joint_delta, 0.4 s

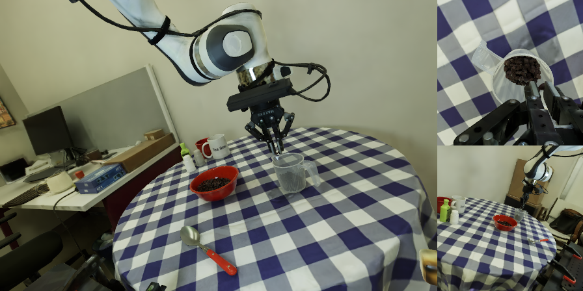R joints -9 32 -11 -110 6 143 -33, 592 -215 123, 0 -3 -100, -18 98 -3, 13. Camera 88 -415 343, 77 57 -29, 50 -82 -30

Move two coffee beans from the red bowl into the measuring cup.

R472518513535516478457487
